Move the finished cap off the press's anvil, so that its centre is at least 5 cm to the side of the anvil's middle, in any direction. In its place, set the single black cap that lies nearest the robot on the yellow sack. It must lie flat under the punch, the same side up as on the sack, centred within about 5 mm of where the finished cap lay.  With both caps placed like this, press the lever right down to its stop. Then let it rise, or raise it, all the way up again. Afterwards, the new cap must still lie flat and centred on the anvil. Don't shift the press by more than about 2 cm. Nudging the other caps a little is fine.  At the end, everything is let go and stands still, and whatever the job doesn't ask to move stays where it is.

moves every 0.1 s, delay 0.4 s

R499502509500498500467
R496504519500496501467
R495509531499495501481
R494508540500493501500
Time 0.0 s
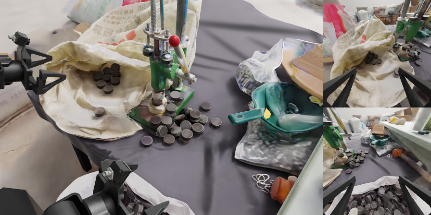C549 R499627314574536557561499421099e414639233 L431625403576535555558501419099e330638344

R491510545501492502500
R494507529500495502500
R494508529500495502500
R493507536500493501500
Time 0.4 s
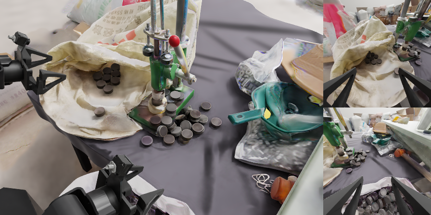C549 R499630319572538559564498423065e416639235 L431625403576535555558501419100e330638344

R491509545500492502500
R493505533500494501500
R493508531500494501500
R493509535500494501500
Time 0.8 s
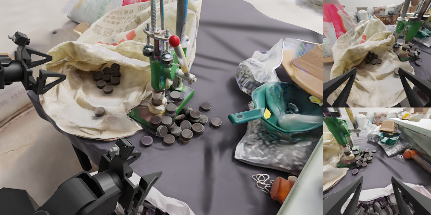C549 R498634330567539563569498428065e419639242 L431625403576535555558501419100e330638344

R492510543499493502500e519495522
R492505534500494502500e517496516
R493506532499493501500
R493510534499493501500
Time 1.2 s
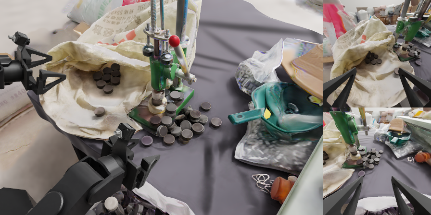C549 R496637342562540567574498433065e423639248 L431625403576535555558501419100e330638344

R492511541499492502500
R491506533500494502500
R492506533500494502500
R493509536500492502500e521490519
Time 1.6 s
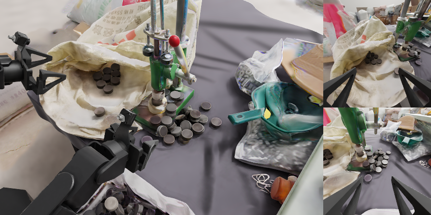C549 R495640354557542571579498438065e428637254 L431625403576535555558501419100e330638344

R494508539500492502500e525487521
R499507533498495500500
R503509525
R500508523
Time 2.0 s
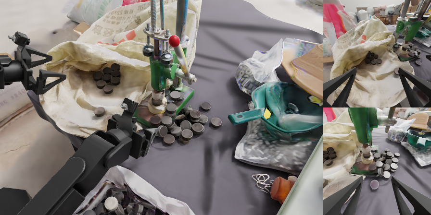C549 R494644365550543575583499445065e433635262 L431625403576535555558501419100e330638344

R495504523
R496501518
R498500515e512492508
R499500514e513492507
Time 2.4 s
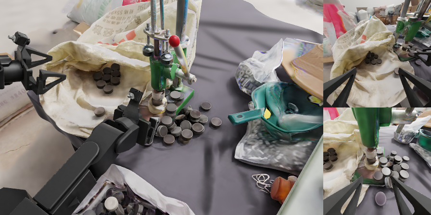C549 R496647376547545576586499448065e440631268 L431625403576535555558501419100e330638344

R500499512500497498500
R505502507
R503504507
R502502508
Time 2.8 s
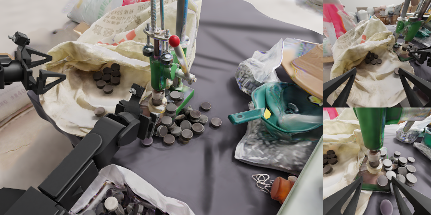C549 R495648381546545577586501448065e442629273 L431625403576535555558501419100e330638344

R499499508
R497497506e507495502
R496497506e506496501
R498496504
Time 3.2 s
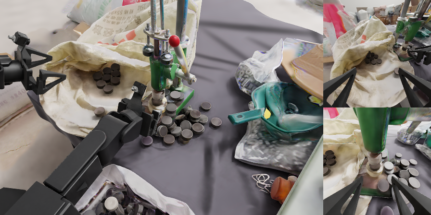C549 R497649383546544577586500449065e445627275 L431625403576535555558501419100e330638344

R502497501
R502497501
R501498501
hold
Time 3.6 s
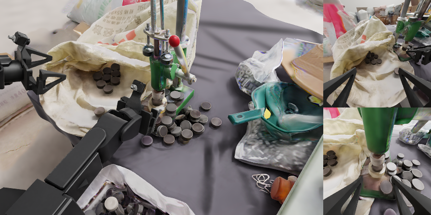C549 R496649385545544577586500450065e446626276 L431625403576535555558501419100e330638344

hold
hold
hold
hold
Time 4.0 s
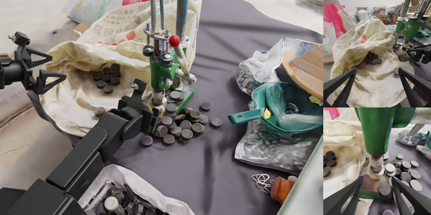C549 R497648385545544577586499450065e447626276 L431625403576535555558501419100e330638344

R500500503
R501500506
R501500509
R499499511
R498500515
R498501518e508489515
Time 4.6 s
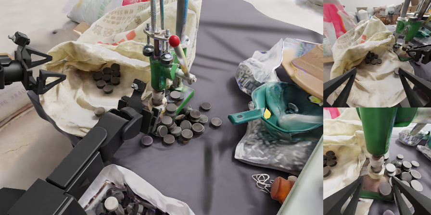C549 R497648385546544577586499450065e447625276 L431625403576535555558501419100e330638344

R497501516e508489513
R499502511
R500504508
R499504509
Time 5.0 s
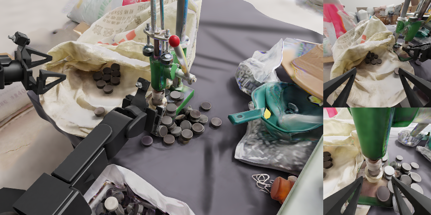C549 R500649388546544577586499449065e449623279 L431625403576535555558501419100e330638344

R495500510
R494499511
R496500512e505492509
R496500511e506491509
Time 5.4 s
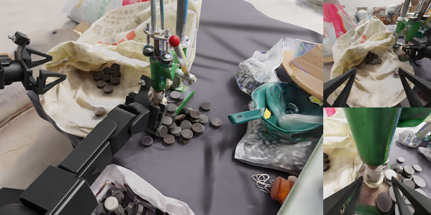C549 R502650391546544577586498449065e452620282 L431625403576535555558501419100e330638344

R497499507
R497500503
R496501502500500501495
R496500502500500501495
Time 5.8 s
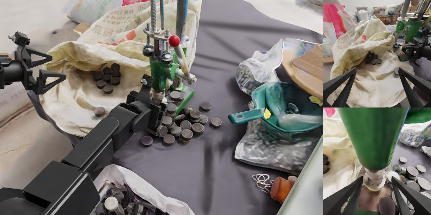C549 R502651393546544577586500449065e453618284 L431625403576535555558501419100e330638344

R496500503500500501492
R497500502500500501492
R497500502500499501492
R497499503501499500492
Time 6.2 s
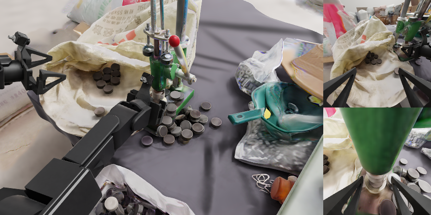C549 R502651394546544577586499450062e454617285 L431625403576535555558501419100e330638344

R498499502500500500492
R498500501500500500492
R498499502500500500492
R499500500500500500492
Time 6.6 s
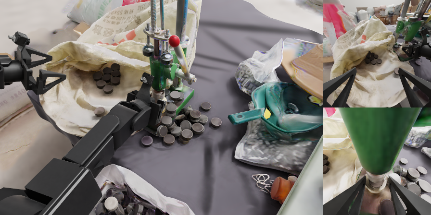C549 R502651394545544577586499450049e454617285 L431625403576535555558501419100e330638344

R499499501500500500492
R500500500500500500492
R500499500500500500492
R500500500500500500495
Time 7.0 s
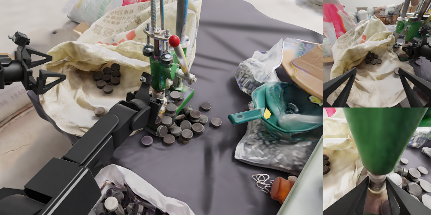C549 R502651394545545577586499450036e454617285 L431625403576535555558501419100e330638344

R500499500500500500495
R500500500500500500506
hold
hold
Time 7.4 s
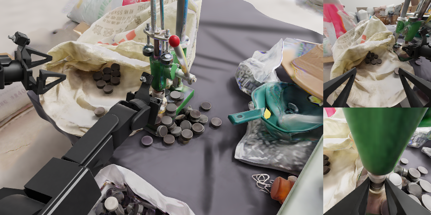C549 R502651394545545577586499449032e454617285 L431625403576535555558501419100e330638344

hold
R498500497
R496500494
R496500492
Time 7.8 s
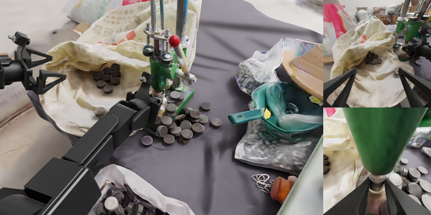C549 R502651394545545577586499449032e454617285 L431625403576535555558501419100e330638344

R494500490
R492500487497498501500
R491500484494496502500
R489500482493495502500
R488501481492495503500
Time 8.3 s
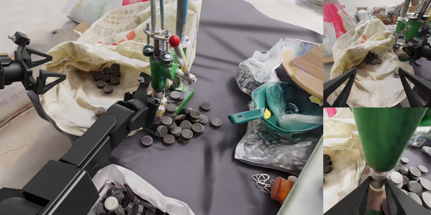C549 R500650394545545577586500450032e453618284 L431625403576535555558501419100e330638344

R488502485494496502500e508501485
R493505491495498501500e508498492
R497510494494498500500
R499510496496499501500
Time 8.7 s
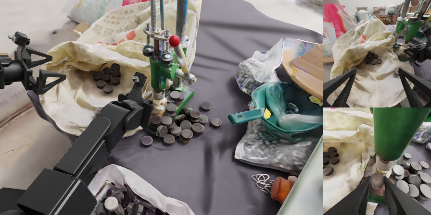C549 R494650389538554575589500455032e453620279 L431625403576535555558501419100e330638344

R499509497496499501500
R501509497496500501500
R502508499497500501500
R501507501497499501500
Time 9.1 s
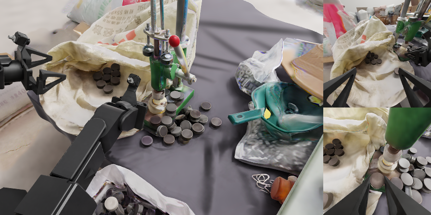C549 R489652387533560573591500459032e454620277 L431625403576535555558501419099e330638344

R500507502497499501500
R500504502498500501515
R501502501499500500515
R502499501500500500509
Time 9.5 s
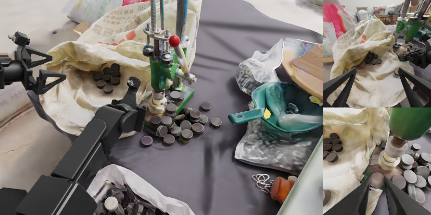C549 R489656386531564570592499460032e455620277 L431625403576535555558501419099e330638344

R502500500
R503499500
R503500500
R502500500
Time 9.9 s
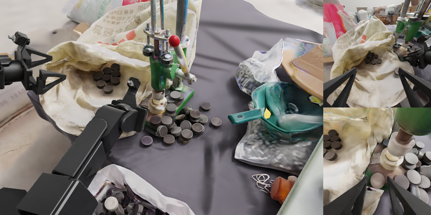C549 R488657387530566569592499461045e455620278 L431625403576535555558501419099e330638344

hold
hold
hold
R501493499
R502485499
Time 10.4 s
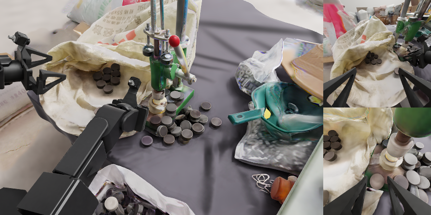C549 R489657387530566569592499460045e455619279 L431625403576535555558501419099e330638344

R500466500
R498450500503500498500
R486458502505502494500
R475477503505504492500
R460495503503502494500
R448505504501500496500
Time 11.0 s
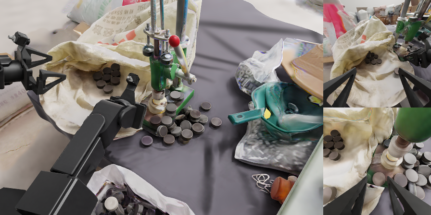C549 R486652386528569567592500461045e455619279 L431625403576535555558501419099e330638344

R452501505502501496500e478512503
R457497505503502496500e481508504
R457500504502501494500
R457504503502501495500
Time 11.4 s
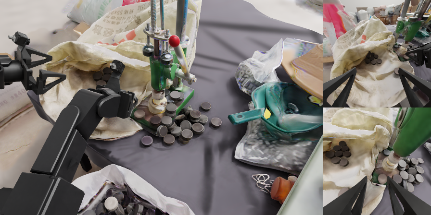C549 R479643387540562567589492455045e451622279 L431625403576535555558501419099e330638344

R463507502502500498500
R478512501
R491515498e499501499
R495519496e502500499
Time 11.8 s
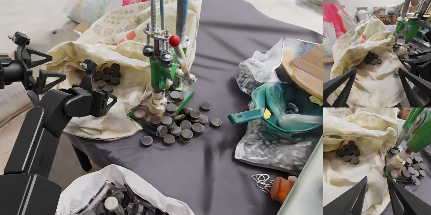C549 R465643389549557566585485450045e443625281 L431625403576535555558501419099e330638344

R497518496
R504514494
R504513494
R503513495
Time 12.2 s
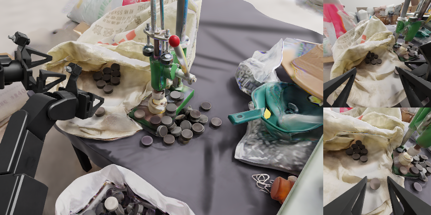C549 R456646391549554568586486450045e438627283 L431625403576535555558501419099e330638344

R503515494e506498498
R502515494e507498498
R505513494498500497500
R508506496
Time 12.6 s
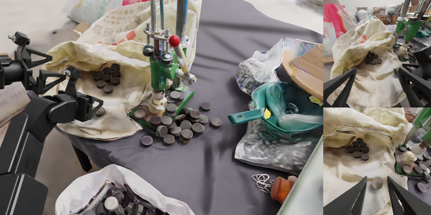C549 R456649391549554569586485451045e438627283 L431625403576535555558501419099e330638344

R506504497
R505502497
R504501497
R504501497
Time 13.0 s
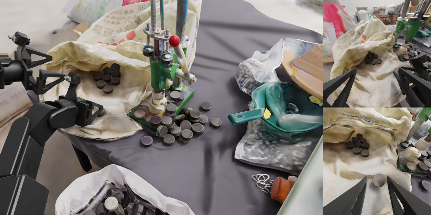C549 R455653390549555568586485451045e439627282 L431625403576535555558501419099e330638344

R504500497
R504501497
R503500499
hold
hold
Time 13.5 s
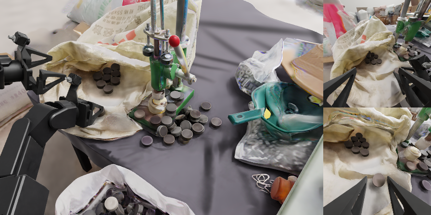C549 R456654390549555568586484451045e439627282 L431625403576535555558501419099e330638344

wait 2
R500503500
R501507499
R501510499
R501512498
R500512498
